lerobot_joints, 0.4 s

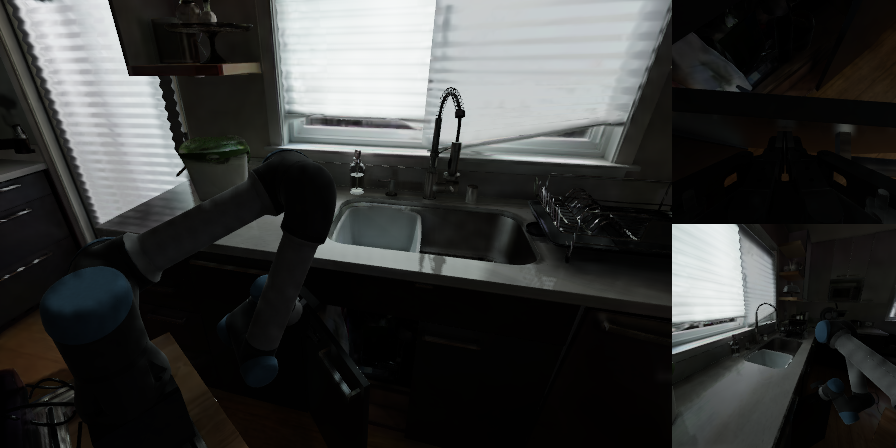R joints -195 -18 134 -234 -87 -6, 465 26 -223, 47 -7 -88, -15 -99 0, 1. Camera 14 -570 549, 60 66 -46, 73 -68 -2
{"j1.pos": -195.4, "j2.pos": -18.3, "j3.pos": 133.5, "j4.pos": -233.7, "j5.pos": -86.5, "j6.pos": -6.1, "grip.pos": 1}

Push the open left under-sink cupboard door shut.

{"j1.pos": -199.8, "j2.pos": -16.7, "j3.pos": 130.2, "j4.pos": -235.3, "j5.pos": -78.0, "j6.pos": -18.4, "grip.pos": 0}
